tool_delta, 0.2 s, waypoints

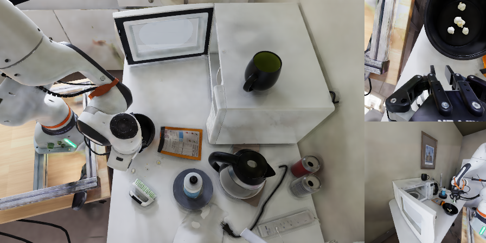R -203 866 296, -16 98 10, 88 10 46, 27. Camera 960, 0 89 46, 100 0 0

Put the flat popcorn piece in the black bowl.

R475495510495504501501
